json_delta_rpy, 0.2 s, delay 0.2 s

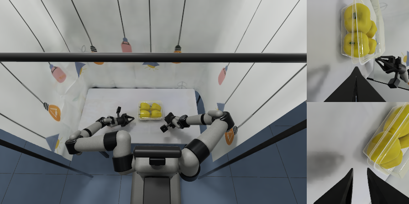R 372 -71 78, 36 40 -84, 58 62 54, 26. L 382 187 79, 41 -81 -42, 5 -44 90, 0. Camera -157 3 1252, 51 2 -86, 3 -100 -1

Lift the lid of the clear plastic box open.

{"right": {"position": {"x": -0.2, "y": 1.4, "z": 0.1}, "rotation": {"roll": -0.1, "pitch": 0.2, "yaw": -0.1}, "grip": 0.29}, "left": {"position": {"x": -0.5, "y": -0.4, "z": 0.4}, "rotation": {"roll": -0.1, "pitch": 0.0, "yaw": 0.2}}}
